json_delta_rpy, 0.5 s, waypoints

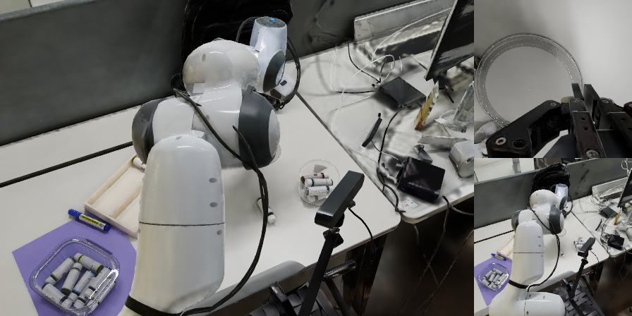R 588 -442 126, -1 6 -100, 94 -35 -3, 5. Camera -171 6 1002, 59 -30 -75, -44 -90 0

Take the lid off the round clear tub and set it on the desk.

{"arm": {"position": {"x": 7.3, "y": -5.4, "z": -84.4}, "rotation": {"roll": 0.1, "pitch": 1.0, "yaw": -0.1}, "grip": 0.00}}
